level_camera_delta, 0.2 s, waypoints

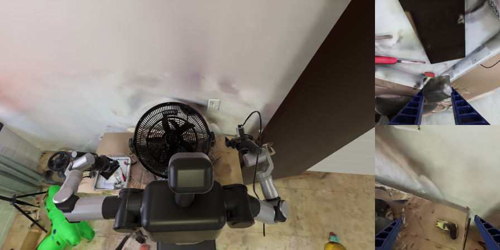R 312 1163 612, -23 57 79, 96 -1 28, 103. L -462 1312 480, 27 91 31, -65 -6 75, 39. Camera 1390, 1 86 51, 100 -2 0

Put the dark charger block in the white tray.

L464500451499490500461
